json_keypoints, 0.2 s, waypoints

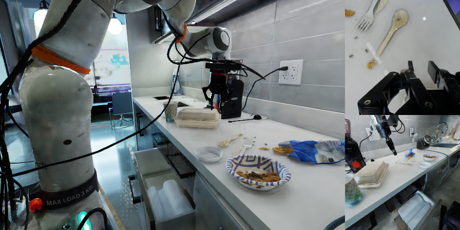R 588 79 125, -28 -17 -95, -67 74 7, 28. Camera -13 -449 290, 55 80 -24, 82 -58 -4
{"arm": {"points": [621.4, 99.2, 238.1, 603.8, 61.4, 123.1, 571.8, 96.7, 126.3]}}

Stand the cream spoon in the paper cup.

{"arm": {"points": [640.4, 60.6, 233.9, 609.7, 21.6, 122.1, 585.1, 62.3, 124.8]}}
